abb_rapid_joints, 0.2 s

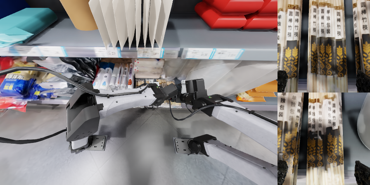R joints 15 69 35 -21 8 11, 295 -258 255, 57 0 -82, 1 -100 0, 86. L joints -63 123 97 -46 -30 -58, 295 -73 251, 56 1 -83, -1 -100 -2, 85. Camera 36 5 740, 50 2 -87, 3 -100 0
T_ROB_R: MoveAbsJ [14.8,69.4,34.9,-21.2,7.9,11.4], vmax, fine, tool0;
T_ROB_R: g_MoveTo 86.0;
T_ROB_L: MoveAbsJ [-62.7,123.5,96.5,-46.3,-30.4,-57.9], vmax, fine, tool0;
T_ROB_L: g_MoveTo 85.4;

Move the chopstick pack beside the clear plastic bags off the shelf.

T_ROB_R: MoveAbsJ [13.2,74.7,34.4,-15.8,6.6,9.9], vmax, fine, tool0;
T_ROB_R: g_MoveTo 84.7;
T_ROB_L: MoveAbsJ [-62.2,126.9,98.2,-44.6,-30.5,-58.3], vmax, fine, tool0;
T_ROB_L: g_MoveTo 85.2;
